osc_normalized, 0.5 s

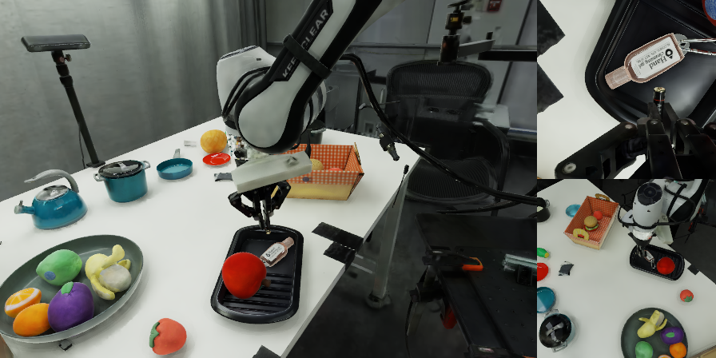R 552 -130 67, -8 -3 -100, 89 45 -9, 9. Camera 461 407 472, 13 -87 -48, -99 -13 -3

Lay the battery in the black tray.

[0.044, 0.052, -0.183, 0.003, -0.002, -0.004, 0.99]
